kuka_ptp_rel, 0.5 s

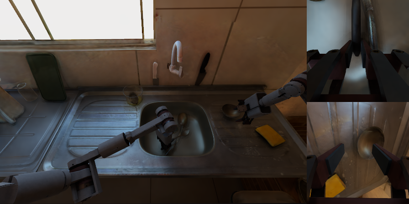R joints 144 -43 -121 -104 55 104 -57, 577 -414 72, 43 0 -90, 90 0 43, 55. L joints -116 -108 154 -79 -14 100 -16, 492 -51 -88, 7 -8 -99, -80 -60 -1, 16. Torso joints 626. Base. Head 0 46. Camera 113 0 648, 70 1 -72, 0 -100 -1

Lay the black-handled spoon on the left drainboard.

R: GRIP(56.4)
L: PTP_REL {A1 -0.95, A2 -0.51, A3 -0.43, A4 -1.81, A5 -0.60, A6 2.45, A7 -0.45}
L: GRIP(0.0)
